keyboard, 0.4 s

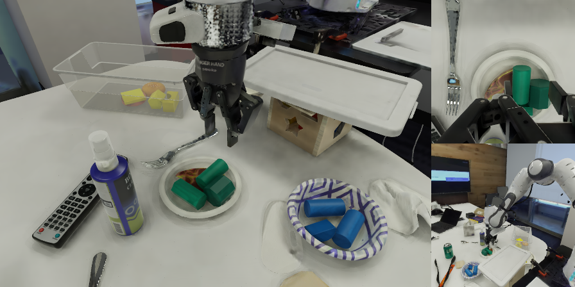R 9 294 374, 2 100 2, 75 -1 -66, 47. Camera 405, 0 65 76, 100 0 0

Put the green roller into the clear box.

> f30 x1
